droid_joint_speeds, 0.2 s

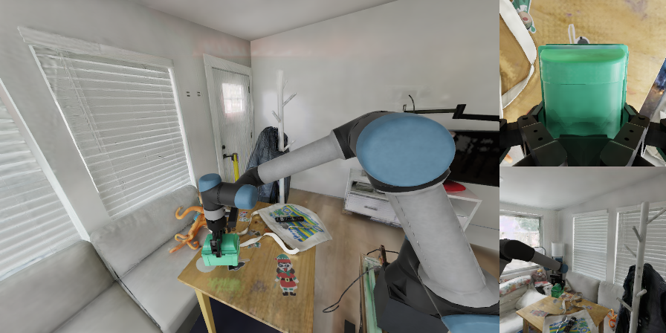R joints -171 -59 86 -116 -90 162, 632 241 103, -1 0 -100, -47 88 1, 75. Camera 269 569 617, 50 -79 -36, -86 -51 -6

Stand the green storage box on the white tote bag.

[0.00, 0.00, 0.00, 0.00, 0.00, 0.00, 0.59]
